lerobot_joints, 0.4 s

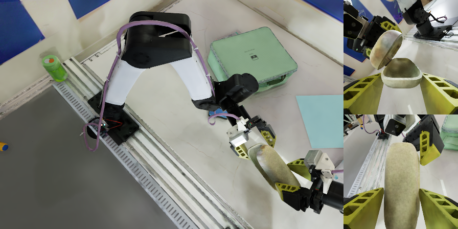R joints -5 87 52 -76 -51 -103, 189 -192 125, -15 80 -58, 98 5 -18, 62. L joints -45 115 49 46 58 58, 209 -111 101, -25 -95 -20, -71 32 -63, 60. Camera -89 -55 692, 31 30 -90, 71 -70 1
{"right_j1.pos": -5.4, "right_j2.pos": 86.8, "right_j3.pos": 51.7, "right_j4.pos": -75.8, "right_j5.pos": -51.2, "right_j6.pos": -103.2, "right_grip.pos": 67, "left_j1.pos": -45.4, "left_j2.pos": 115.4, "left_j3.pos": 49.4, "left_j4.pos": 45.6, "left_j5.pos": 57.6, "left_j6.pos": 58.5, "left_grip.pos": 65}

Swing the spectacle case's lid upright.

{"right_j1.pos": -5.1, "right_j2.pos": 89.6, "right_j3.pos": 52.8, "right_j4.pos": -80.2, "right_j5.pos": -51.4, "right_j6.pos": -103.6, "right_grip.pos": 63, "left_j1.pos": -44.7, "left_j2.pos": 115.5, "left_j3.pos": 52.1, "left_j4.pos": 37.6, "left_j5.pos": 63.0, "left_j6.pos": 72.4, "left_grip.pos": 60}
